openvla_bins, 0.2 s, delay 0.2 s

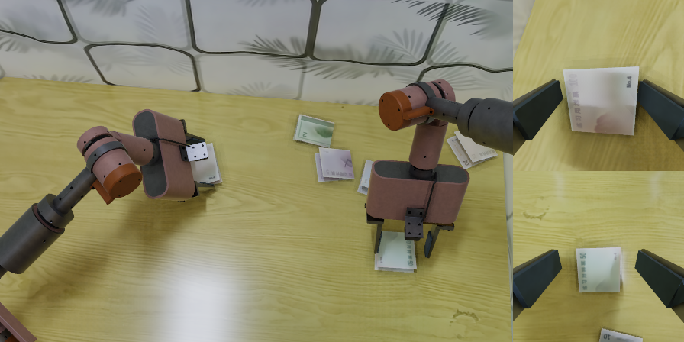R 243 125 1147, -5 79 61, -100 -8 3, 78. L -99 -12 1242, 45 10 89, 21 95 -22, 78. Camera 1175, 0 -38 -93

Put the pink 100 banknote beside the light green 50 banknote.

128 128 128 128 128 128 255 127 129 133 113 131 128 255
